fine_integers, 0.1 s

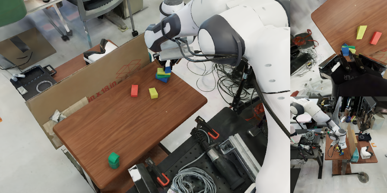R 647 -213 75, -1 0 -100, 46 89 0, 29. Camera 52 404 972, 47 -38 -79, -63 -77 0
64711,-21276,7465,-7505,-30453,24,2861

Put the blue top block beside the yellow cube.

64599,-21168,7744,-7484,-30446,17,10
